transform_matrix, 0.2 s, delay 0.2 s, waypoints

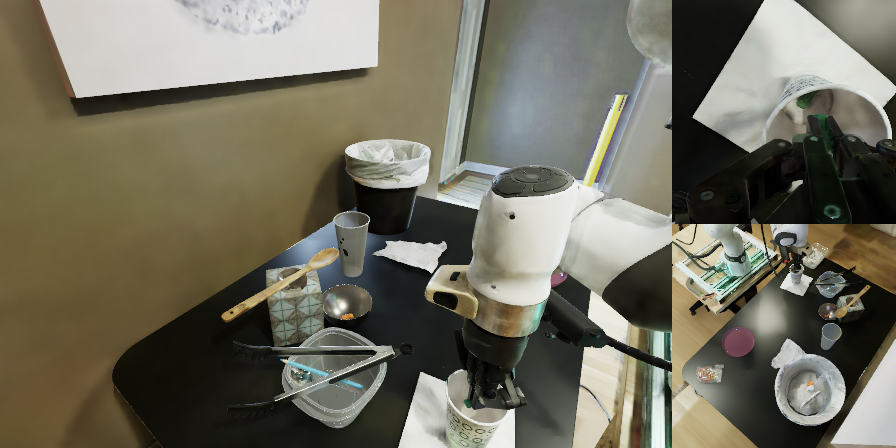R 279 221 106, -1 -1 -100, -79 62 0, 8. Camera 224 581 567, 60 -65 -47, -75 -66 -3
matrix: -0.617 -0.787 -0.011 0.279 -0.787 0.617 -0.010 0.221 0.015 0.003 -1.000 0.106; gripper: 0.008

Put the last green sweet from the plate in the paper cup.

matrix: -0.612 -0.791 0.001 0.279 -0.791 0.612 0.006 0.225 -0.005 0.003 -1.000 0.093
